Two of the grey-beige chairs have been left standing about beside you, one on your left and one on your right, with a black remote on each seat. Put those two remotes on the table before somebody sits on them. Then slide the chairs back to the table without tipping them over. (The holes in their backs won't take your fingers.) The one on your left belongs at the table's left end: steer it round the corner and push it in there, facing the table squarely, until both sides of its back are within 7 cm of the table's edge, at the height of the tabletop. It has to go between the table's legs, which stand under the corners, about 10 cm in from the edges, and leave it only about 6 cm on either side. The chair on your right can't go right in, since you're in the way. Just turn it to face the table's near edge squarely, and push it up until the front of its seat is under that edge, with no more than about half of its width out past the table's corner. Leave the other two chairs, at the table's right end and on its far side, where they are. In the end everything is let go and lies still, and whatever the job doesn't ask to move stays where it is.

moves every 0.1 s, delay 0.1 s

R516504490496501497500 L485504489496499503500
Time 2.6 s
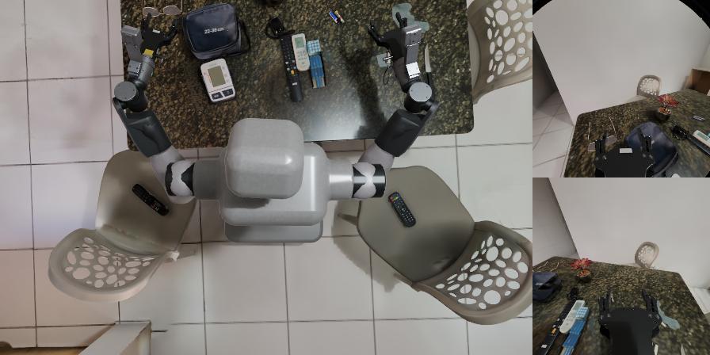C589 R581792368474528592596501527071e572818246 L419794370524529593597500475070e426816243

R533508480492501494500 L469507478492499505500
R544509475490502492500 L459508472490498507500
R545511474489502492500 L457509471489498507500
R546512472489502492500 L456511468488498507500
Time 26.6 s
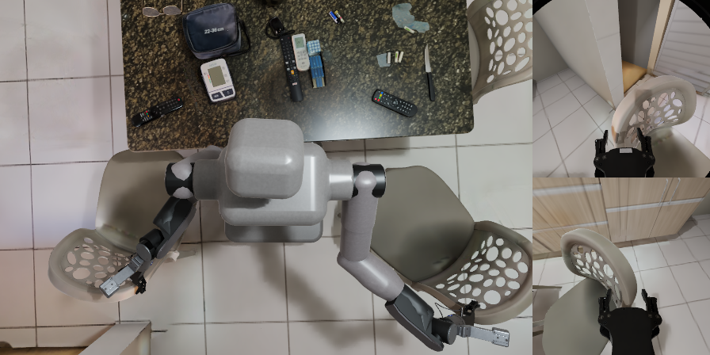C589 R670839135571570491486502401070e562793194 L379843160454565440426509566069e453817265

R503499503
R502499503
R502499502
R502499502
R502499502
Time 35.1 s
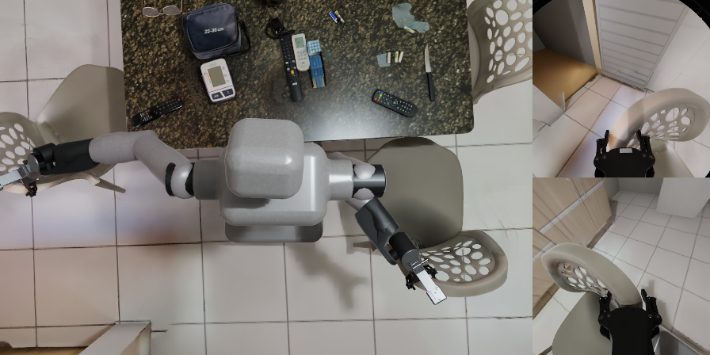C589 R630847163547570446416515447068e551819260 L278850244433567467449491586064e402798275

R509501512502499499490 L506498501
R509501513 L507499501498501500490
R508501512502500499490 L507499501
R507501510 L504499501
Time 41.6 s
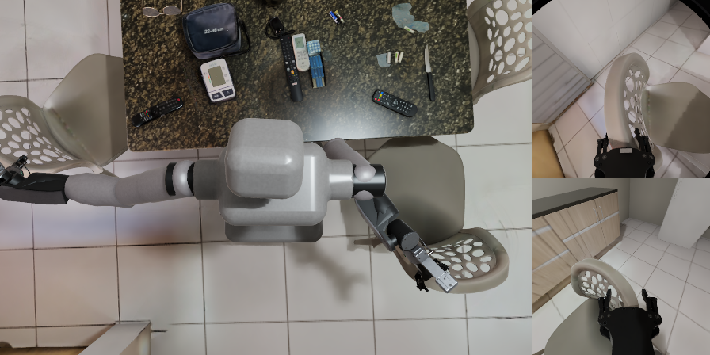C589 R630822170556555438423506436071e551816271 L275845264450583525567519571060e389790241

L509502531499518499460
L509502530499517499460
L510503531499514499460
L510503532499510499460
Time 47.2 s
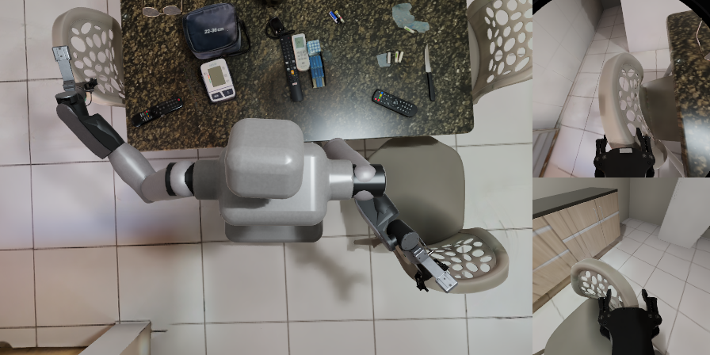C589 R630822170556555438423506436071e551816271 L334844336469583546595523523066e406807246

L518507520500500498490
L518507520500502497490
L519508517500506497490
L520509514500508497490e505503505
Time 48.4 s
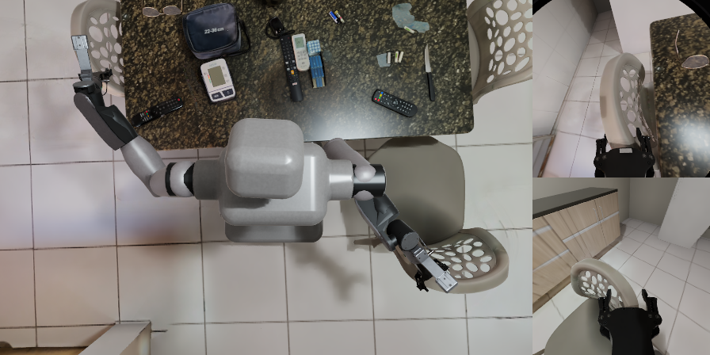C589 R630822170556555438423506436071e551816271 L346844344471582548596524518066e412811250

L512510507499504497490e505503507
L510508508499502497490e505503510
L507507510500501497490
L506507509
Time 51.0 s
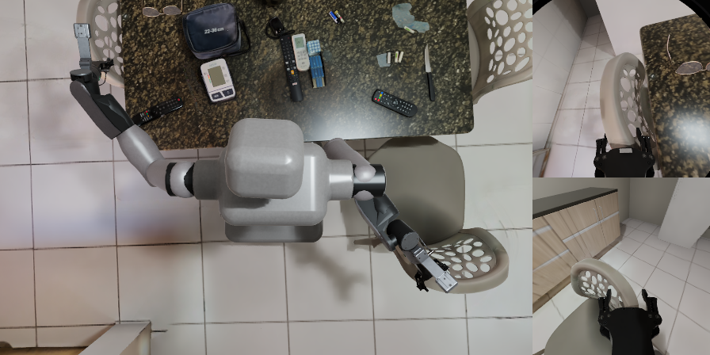C589 R630822170556555438423506436071e551816271 L347846355477583551597522508066e410809258

L508507508499503499490
L508507506499503498490
L507507503
L507507501
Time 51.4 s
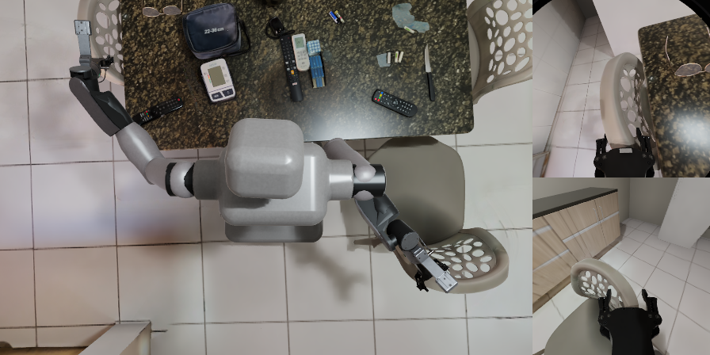C589 R630822170556555438423506436071e551816271 L347846357478583551597522506066e409808259

L507507501
L507507501
L507507500
L507507500
L507507500
L509502498502499498514
L510497495505497497505
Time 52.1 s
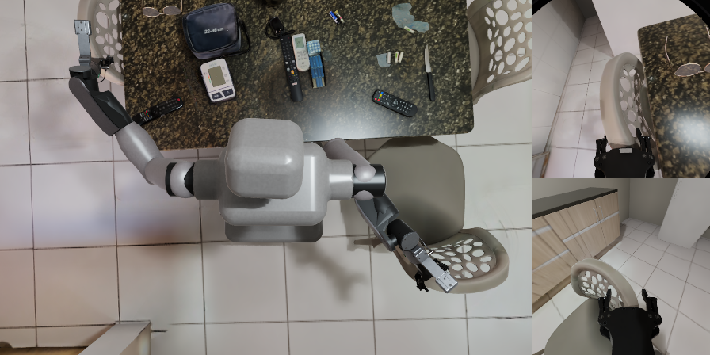C589 R630822170556555438423506436071e551816271 L347845357478583551597522506066e410809259

L510489491510493496505
L509481487513490496500
L509476485515490496500
L508471485516491497500
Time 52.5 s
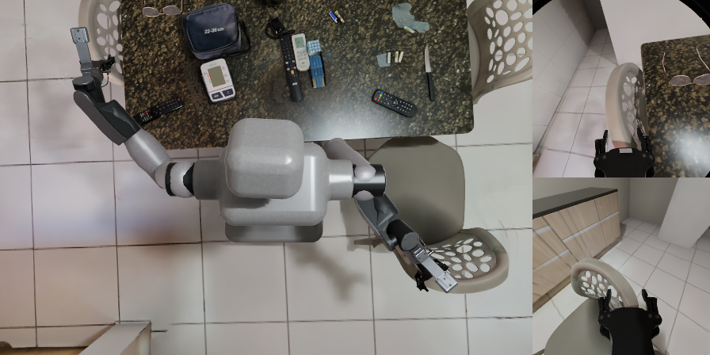C589 R630822170556555438423506436071e551816271 L351837354476574563597516519070e419813255

L504466487515494501500
L503463490515497503500
L501471493511498503500
L500480493508498502500
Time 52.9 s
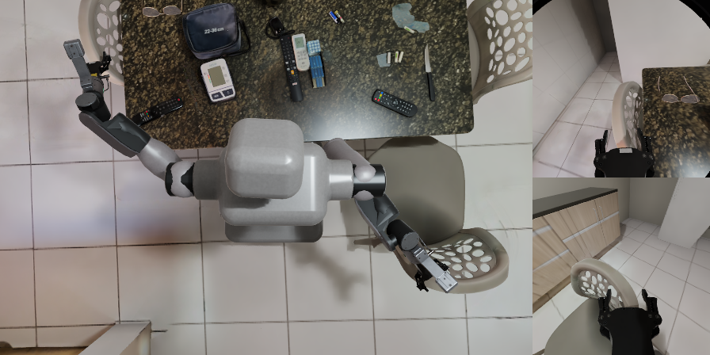C589 R630822170556555438423506436071e551816271 L352821351470558576595514526070e428817253

L501492496504499500500
L500501496
L500505497
L500505498
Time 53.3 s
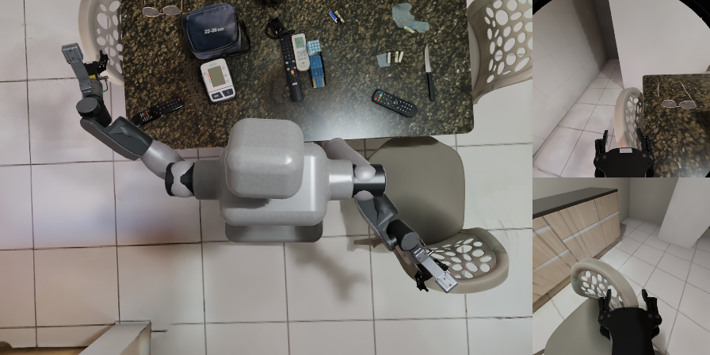C589 R630822170556555438423506436071e551816271 L352818350470555578595514527070e430817252

L500505498
L500505498
L500504498
L500503498
L500502499
hold
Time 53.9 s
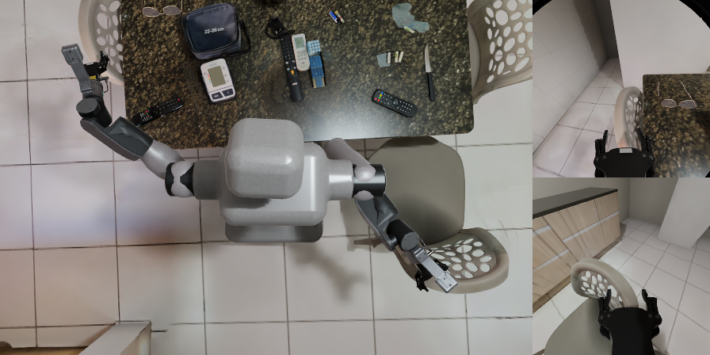C589 R630822170556555438423506436071e551816271 L353819350470555578595513528070e430817252

hold
hold
hold
hold
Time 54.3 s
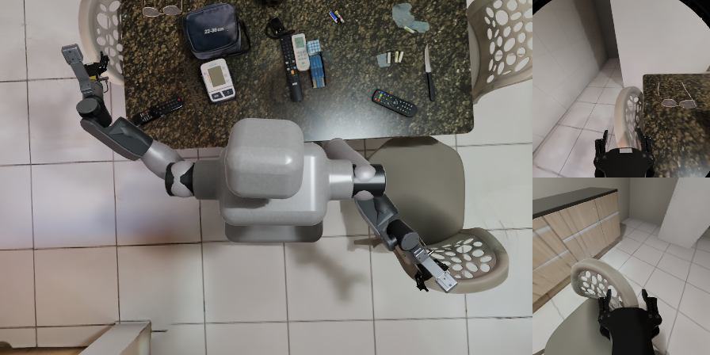C589 R630822170556555438423506436071e551816271 L353819350470556577595513528070e430817252

hold
hold
hold
hold
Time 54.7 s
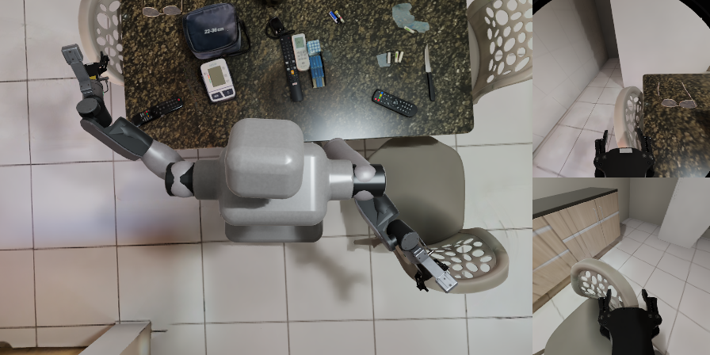C589 R630822170556555438423506436071e551816271 L353819350470556577595513528070e430817252

hold
hold
hold
hold
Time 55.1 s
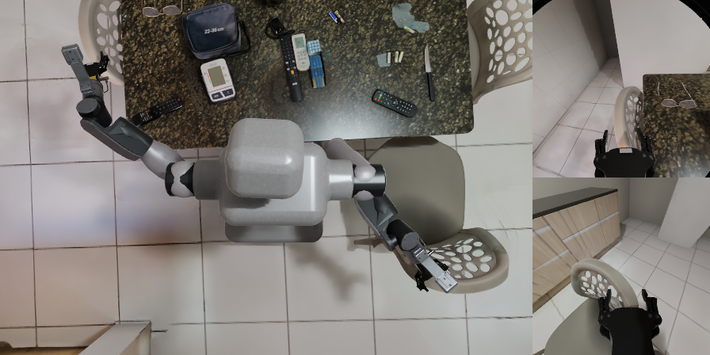C589 R630822170556555438423506436071e551816271 L353819350470556577595513528070e430817252

done
